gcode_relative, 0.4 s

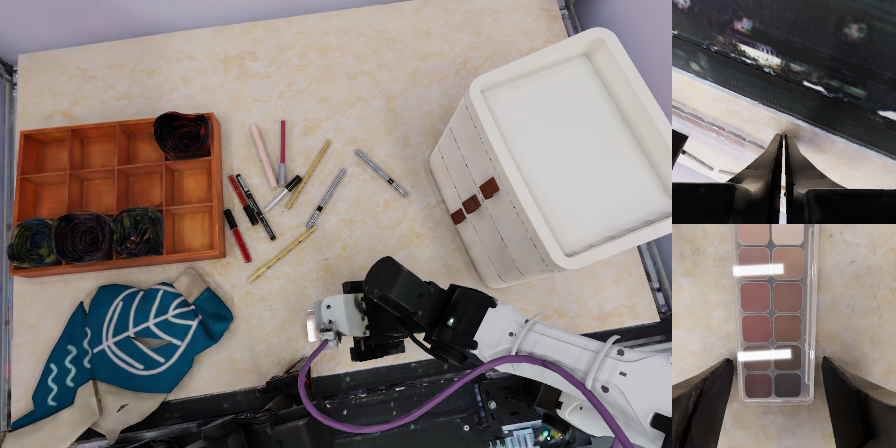R 164 -47 18, 3 59 -81, 100 -4 1, 65. L 101 69 12, 20 -36 -91, -11 92 -39, 0. Camera 157 6 764, 23 -4 -97, -16 -99 0

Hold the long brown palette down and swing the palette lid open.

T1 G91 G1 X-0.1 Y-0.7 Z-0.2 A-0.2 B0.1 C0.0 S65.5
T2 G91 G1 X-0.3 Y1.3 Z-0.5 A0.1 B0.1 C0.1 S0.0
